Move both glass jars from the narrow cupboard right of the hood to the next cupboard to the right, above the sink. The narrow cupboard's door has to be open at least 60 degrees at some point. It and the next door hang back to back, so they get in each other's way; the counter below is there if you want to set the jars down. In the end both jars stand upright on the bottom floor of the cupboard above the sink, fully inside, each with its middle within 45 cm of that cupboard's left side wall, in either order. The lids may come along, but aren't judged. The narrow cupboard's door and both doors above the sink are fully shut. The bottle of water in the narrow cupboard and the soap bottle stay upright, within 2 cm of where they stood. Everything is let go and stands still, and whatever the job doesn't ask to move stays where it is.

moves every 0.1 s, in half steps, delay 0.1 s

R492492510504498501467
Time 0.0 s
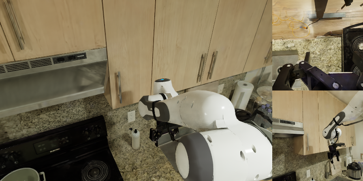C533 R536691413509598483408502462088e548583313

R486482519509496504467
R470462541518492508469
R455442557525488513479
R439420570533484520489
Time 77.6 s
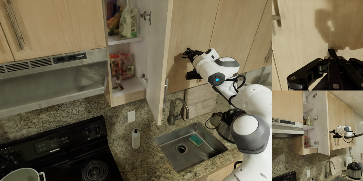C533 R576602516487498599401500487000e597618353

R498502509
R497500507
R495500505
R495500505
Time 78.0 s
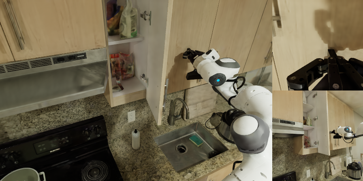C533 R577603516485498599401500485000e597619354

R495500505
R495500505
R495500505
R495500505
R495500505
R495500505
R495500505
R502500491
R510500478500498498500
R512498442499494496500
R515496407498488492500
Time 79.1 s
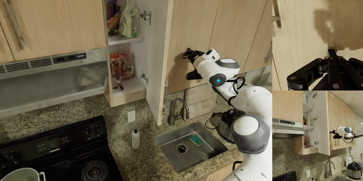C533 R577603516485497599401500485000e598620353

R498492372494482489500
R475494350491478486500
R441498347485480485500
R415504350480482482500
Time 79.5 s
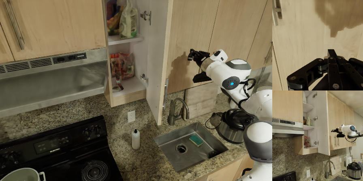C533 R576597498472496596404503472000e602616342

R399514358474484483500
R395526363470488486500
R406542363469490490500
R416558362470492494500
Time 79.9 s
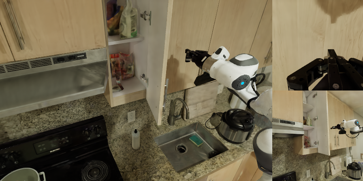C533 R561590478460501591409509460000e600606326

R428572362473492499500
R436580362476492503500
R438582372479492506500e481484379
R438578378482490510500e487494388
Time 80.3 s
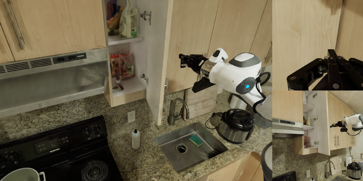C533 R551590458453506588412508453000e596601311

R436576399483490508500
R438576417485492505500
R439570441484492503500
R438566458486494503500
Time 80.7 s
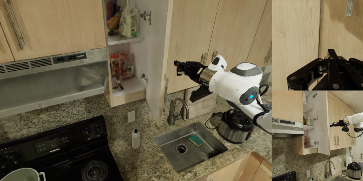C533 R542592445447506584416504446000e596601301

R439564474486496503500e501504485
R439562484486496501500
R437560493486500501500
R433560500486500501500
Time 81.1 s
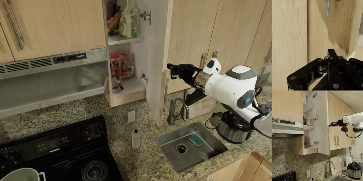C533 R534593441442505581419504442000e597602300

R422560506486502501500
R410562509484504501500
R395562516484506501500
R385564524484508501500
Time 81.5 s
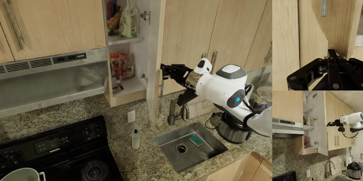C533 R525593441441505580420505440000e597602302

R381566535484510501500
R379570546482512500500
R384572559484516499500
R389574573484518499500
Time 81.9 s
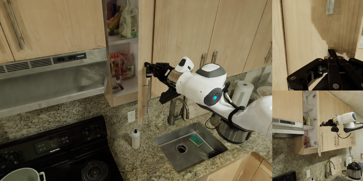C533 R506592446442505582419504442000e596601310

R399574583486518501500
R409572593488516501500e475494603
R428570597490516500500e472498600
R442564594491516498500
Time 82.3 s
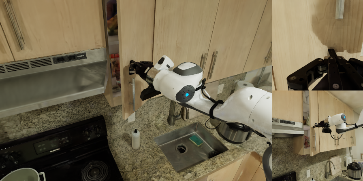C533 R492594455447505584416501447000e594600321

R460560582493514495500
R474554571493514495500
R483550563495514495500
R486548558495514495500e464488534
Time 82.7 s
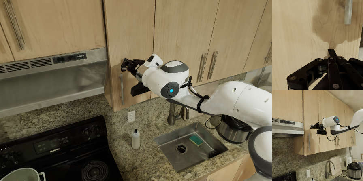C533 R485596465450505586414499450000e592601333

R488548550495512495500
R488550541495510495500
R494548530494508493500
R498548521494508493500
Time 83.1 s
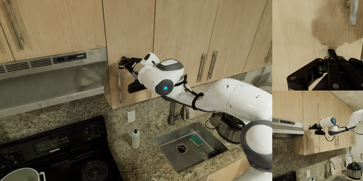C533 R483597472452505587412498452000e589602338

R503546514494508493500
R502546510494508493500
R502548510494508493500
R502548510494508493500
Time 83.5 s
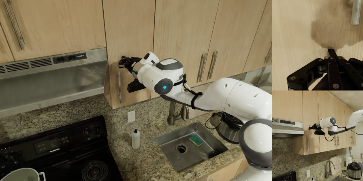C533 R483597473452505588412499452000e589602339

R501544506494508493500
R501538504495506495500
R501538504495506495500
R501538504495506497500
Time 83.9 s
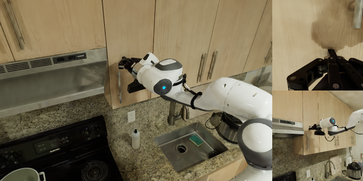C533 R483598473453505588412500453000e588601339

R501538504495506497500
R501538504495506497500
R501538504495506497500
R501538504495506497500
R501538504495506497500
R501536504495506497500
R501536504495506497500
R506536491495504497540
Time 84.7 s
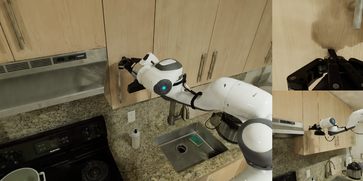C533 R483598473453505588412500453000e588601339

R513536477493504497540
R528536449493504495540
R545530423495504495540
R556526408493504495540
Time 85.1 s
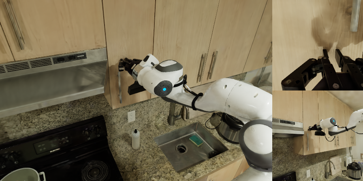C533 R484599470453506588412501453026e589601336

R559528402493504495539
R552528409491502498530e539506402
R544530419493500497521e537510413
R531528434493500497512
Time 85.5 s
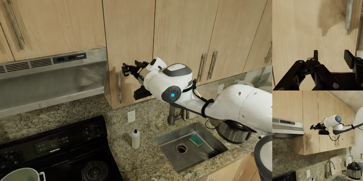C533 R493599459456508589411502455067e592599322

R523528444493498497500
R514526458495498497500
R508524470495498497500
R505524476
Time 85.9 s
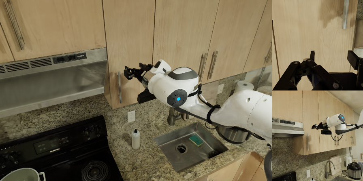C533 R495600454455508589411502455071e594600317

R504522479
R502522481
R504522481
R505518483
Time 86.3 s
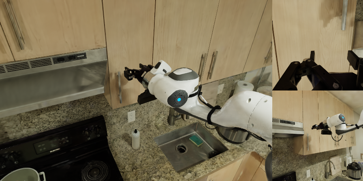C533 R495601453455510589411502455071e595600316

R503512487
R503506493
hold
hold
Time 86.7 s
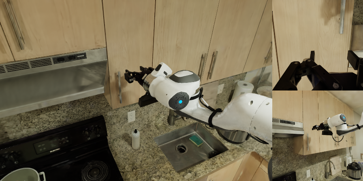C533 R496603451455511589411502454071e595600314

hold
hold
hold
hold
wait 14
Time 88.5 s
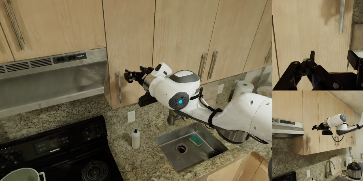C533 R495602451455511588411502454071e595600314

done
